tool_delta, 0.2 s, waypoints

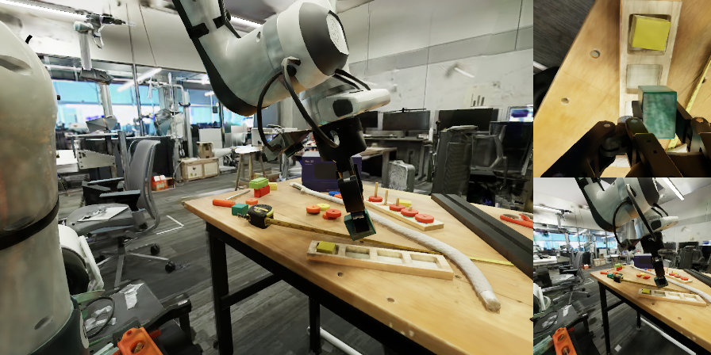R 153 164 418, 25 96 -9, 31 0 95, 28. Camera 232, 0 20 98, 100 2 0

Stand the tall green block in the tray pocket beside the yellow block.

R507495502499500501472
